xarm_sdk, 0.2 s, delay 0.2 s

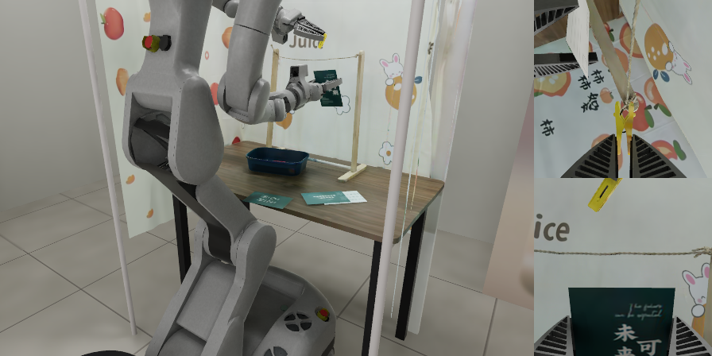R 614 -49 355, 99 -4 13, -5 -99 11, 98. L 613 -19 515, 9 -93 -35, 91 -6 40, 13. Camera -693 -689 516, 77 54 -35, 57 -82 0
right.set_servo_cartesian([614.2, -49.4, 355.5, 40.9, -80.3, 136.3])
right.set_gripper_position(691)
left.set_servo_cartesian([613.4, -18.9, 515.0, 131.0, 58.0, 41.8])
left.set_gripper_position(92)

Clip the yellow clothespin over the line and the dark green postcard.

right.set_servo_cartesian([638.1, -22.2, 378.1, 25.6, -76.4, 147.4])
right.set_gripper_position(676)
left.set_servo_cartesian([612.8, -21.1, 512.6, 129.9, 58.0, 39.3])
left.set_gripper_position(62)
